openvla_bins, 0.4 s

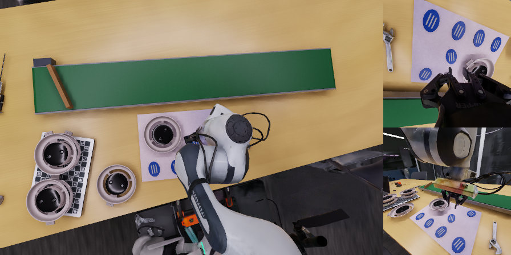R 17 33 823, -27 9 96, -91 29 -28, 40. Camera 893, 9 -6 -99

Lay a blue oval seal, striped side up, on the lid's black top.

127 132 160 136 145 111 117
